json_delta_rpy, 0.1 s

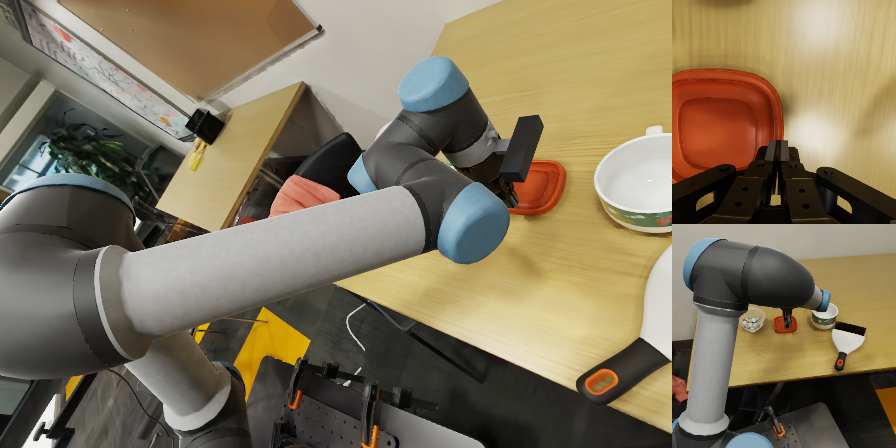R 573 -317 54, -1 1 -100, -98 21 1, 1. Camera 241 -516 585, 36 71 -60, 27 -70 -67

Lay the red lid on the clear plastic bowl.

{"arm": {"position": {"x": 0.7, "y": 0.2, "z": -2.4}, "rotation": {"roll": 0.1, "pitch": 0.1, "yaw": -0.3}, "grip": 0.19}}
